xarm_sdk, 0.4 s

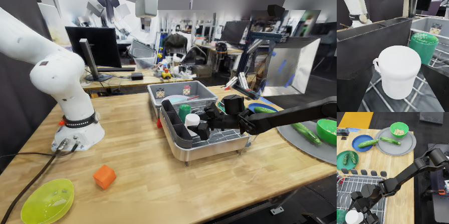R 547 318 109, 66 64 -38, 69 -72 -1, 86. Camera 113 576 493, 79 -25 -56, -29 -96 2
arm.set_servo_cartesian([547.1, 317.8, 109.1, -178.8, -67.6, 42.8])
arm.set_gripper_position(849)

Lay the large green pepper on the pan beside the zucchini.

arm.set_servo_cartesian([543.2, 308.6, 135.3, -177.9, -67.4, 41.1])
arm.set_gripper_position(850)
